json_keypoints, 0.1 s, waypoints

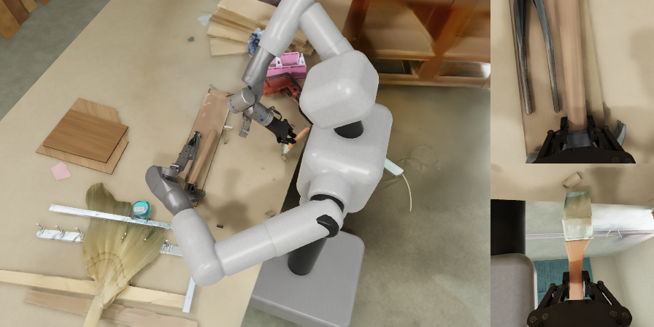R 159 -153 149, -68 -20 -71, 22 -97 6, 18. L 462 95 32, 1 -46 -89, -100 -5 1, 27. Camera 46 644 1210, 19 -51 -84, -94 -34 0
{"right": {"points": [240.3, -129.1, 234.0, 154.6, -134.4, 148.0, 162.7, -171.0, 150.4]}, "left": {"points": [460.4, 149.3, 139.1, 438.3, 93.3, 32.7, 485.1, 95.8, 32.0]}}

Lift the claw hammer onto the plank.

{"right": {"points": [240.0, -129.5, 233.2, 156.2, -143.5, 147.9, 160.5, -163.0, 149.2]}, "left": {"points": [460.0, 149.1, 139.3, 431.9, 92.8, 32.8, 491.7, 96.4, 32.0]}}
